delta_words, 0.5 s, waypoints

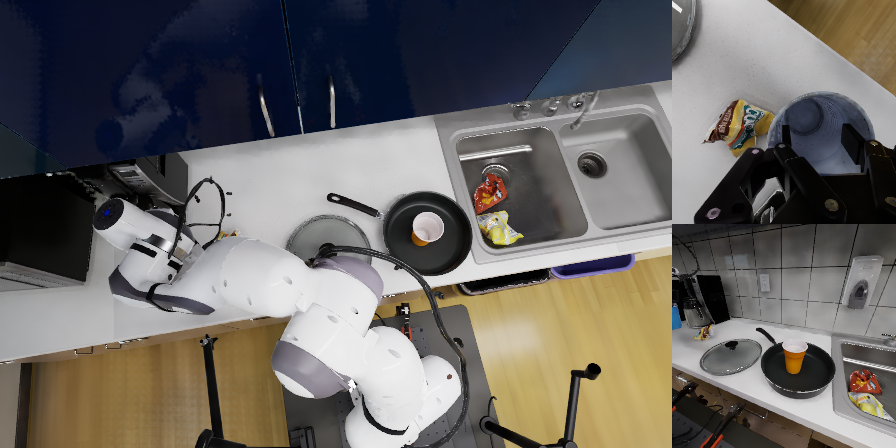R -390 1026 203, 11 99 -12, -71 -1 -71, 53. Camera 1221, 0 95 31, 100 0 0

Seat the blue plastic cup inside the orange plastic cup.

R right 77 up 13 away 6 tipaway 2 cw 11 tipleft 1 close 1
